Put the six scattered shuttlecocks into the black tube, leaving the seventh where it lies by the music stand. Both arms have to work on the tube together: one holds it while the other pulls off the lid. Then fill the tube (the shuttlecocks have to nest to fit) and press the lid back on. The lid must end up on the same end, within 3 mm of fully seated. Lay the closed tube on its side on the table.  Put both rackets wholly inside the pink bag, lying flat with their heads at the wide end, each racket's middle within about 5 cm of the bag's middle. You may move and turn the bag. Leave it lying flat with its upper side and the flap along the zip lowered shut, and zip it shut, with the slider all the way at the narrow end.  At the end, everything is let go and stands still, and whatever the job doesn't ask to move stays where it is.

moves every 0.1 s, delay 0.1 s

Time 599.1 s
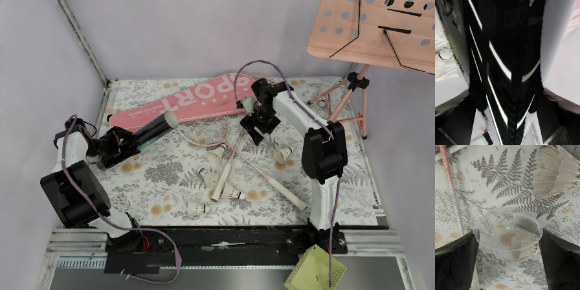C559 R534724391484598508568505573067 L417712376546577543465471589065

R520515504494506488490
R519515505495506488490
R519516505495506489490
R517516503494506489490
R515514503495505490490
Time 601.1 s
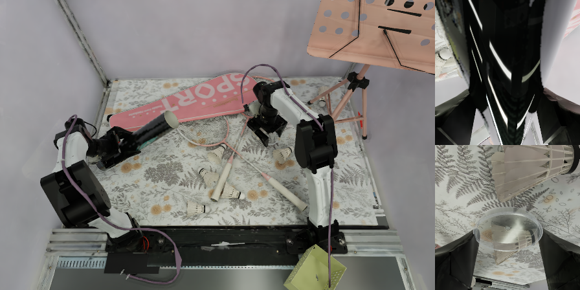C559 R545732394504600500576498565067 L417712376546577543465471589066

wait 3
R489500493
R479501486
R472506480
R467510475
R476518482
R487522492503502502490
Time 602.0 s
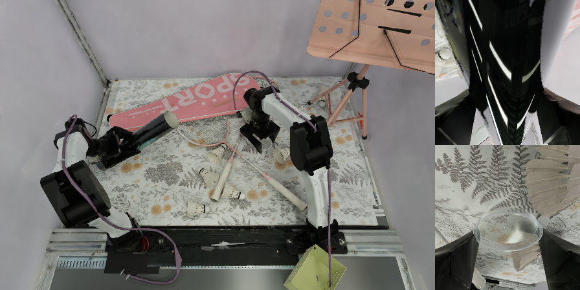C559 R537737386506600496574499567067 L417712376546577543465471589066

R495518501505503503490
R498515505505503503490
R498508505504502503490
R499503504503501503490
R500501502502501502490
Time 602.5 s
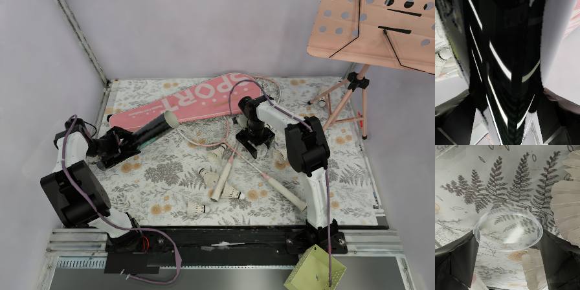C559 R535742386504600498575498566067 L417712376546577543465471589066

R501501500
R502501499501501501520
R502501499501501501520
R502500499501501501519
hold
